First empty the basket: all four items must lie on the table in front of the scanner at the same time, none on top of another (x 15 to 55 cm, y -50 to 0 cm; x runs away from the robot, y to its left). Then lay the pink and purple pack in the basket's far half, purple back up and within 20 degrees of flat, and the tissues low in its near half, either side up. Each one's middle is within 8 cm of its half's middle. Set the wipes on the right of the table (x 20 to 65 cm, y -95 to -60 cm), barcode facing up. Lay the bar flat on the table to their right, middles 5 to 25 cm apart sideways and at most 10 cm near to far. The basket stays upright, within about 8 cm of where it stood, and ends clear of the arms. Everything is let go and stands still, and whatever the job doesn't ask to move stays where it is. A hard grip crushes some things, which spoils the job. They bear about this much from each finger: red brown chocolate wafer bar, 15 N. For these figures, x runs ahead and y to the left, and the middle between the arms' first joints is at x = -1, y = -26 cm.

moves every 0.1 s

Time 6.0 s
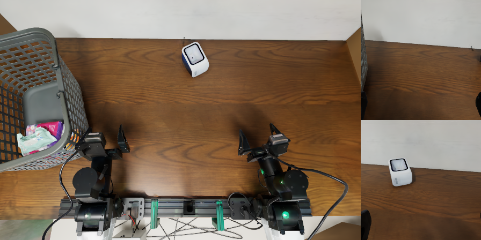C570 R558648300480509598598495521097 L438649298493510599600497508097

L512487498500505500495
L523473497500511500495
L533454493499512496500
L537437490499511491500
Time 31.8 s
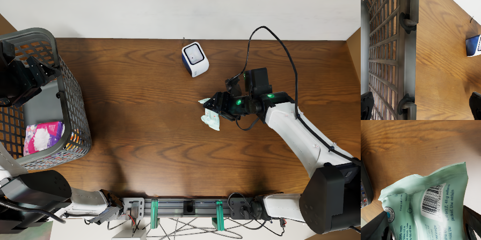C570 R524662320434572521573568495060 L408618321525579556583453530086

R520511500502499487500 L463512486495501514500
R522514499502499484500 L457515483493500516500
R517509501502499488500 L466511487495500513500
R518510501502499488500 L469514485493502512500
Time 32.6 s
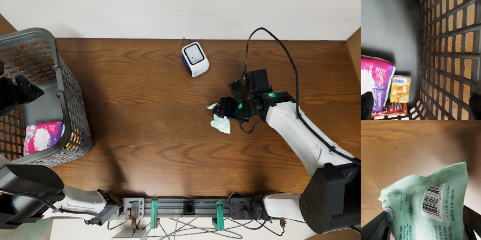C570 R534669318455587521589546498060 L390627312508590543592477532086

R522516499499499485500 L475528474487504508500
R524520498498499483500 L473532470485504508500
R526522497497499482500 L473534467483504508500
R527523496497499481500 L474534466482505508500
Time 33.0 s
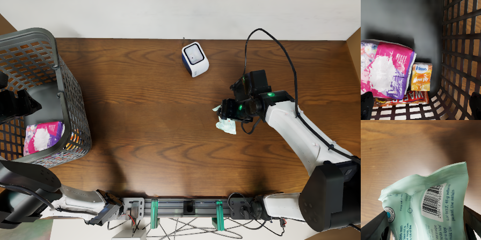C570 R540673318469593521595532500060 L384636304504596529594487531086

R525521496497499481500 L476532468483505508500
R526522494497499481500 L476532466483506508500
R527524493496499480500 L476532465482506507500
R525525491495498481500 L478530466483505507500
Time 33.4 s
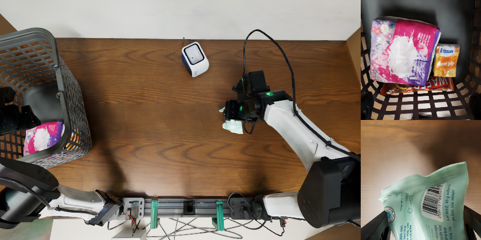C570 R547675319483596522598517500060 L379644297499599516596497526086

R520531490495498484500 L480526470485505506500
R514534489495498488500 L484520474488504505500
R511536487494498491500 L486516478490503504500
R508533486494499492500 L488515481491502503500
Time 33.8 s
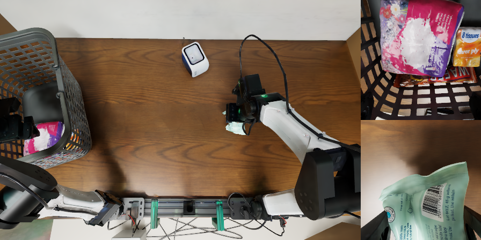C570 R552681320494597522600506501060 L375650290495600504598504521086

R506525486494499494500 L491511485494501502500
R504522487495499496500 L493508489496500501500
R503522488495499497500 L494506491497499501500
R502524487494499498500 L494505493
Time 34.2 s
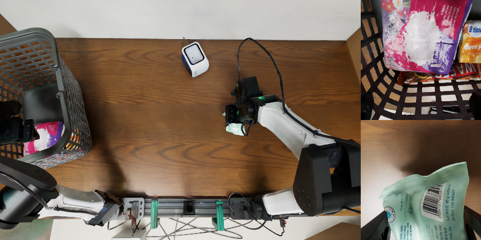C570 R553685320497598522600502501060 L374651289494600501598506519086

R502525486494499498500 L495505493
R502524486495499498500 L495505493
R502523486495499498500 L496504494
R502521486494500498500 L498502497
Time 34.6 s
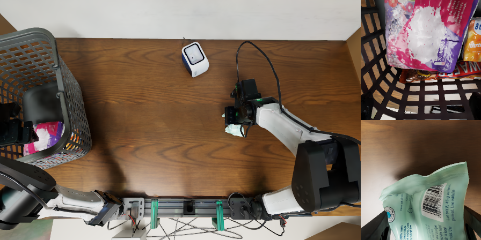C570 R553688320497598522600502501060 L373652287493600499598507520086

R502518486494500498500 L499502499
R502516486494500498500
R502514487495500498500
R502514487495499498500
